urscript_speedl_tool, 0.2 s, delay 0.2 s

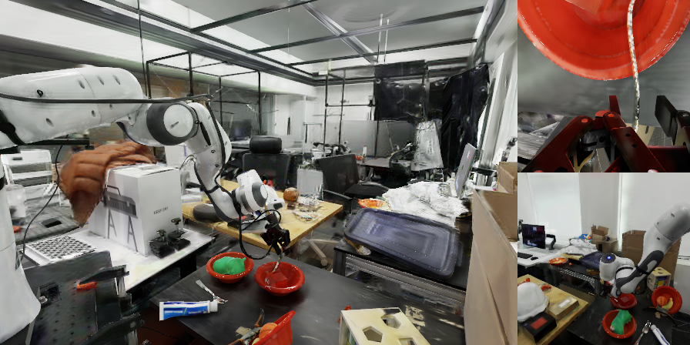R 93 497 897, 41 91 -6, -66 34 67, 40. Camera 577, 0 20 98, 100 0 0

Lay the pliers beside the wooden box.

speedl(in_tool([0.000, 0.000, 0.000, 0.01, -0.01, 0.01]), a=5)
rq_move(255)
